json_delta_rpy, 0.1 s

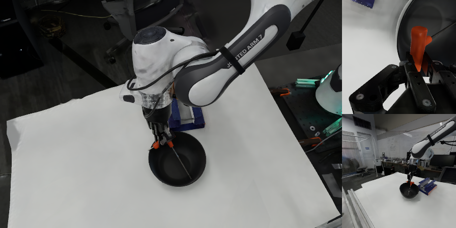R 688 78 98, 3 26 -97, -31 92 24, 19. Camera 745 427 840, -13 -50 -86, -97 25 0

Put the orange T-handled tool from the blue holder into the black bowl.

{"arm": {"grip": 0.00}}
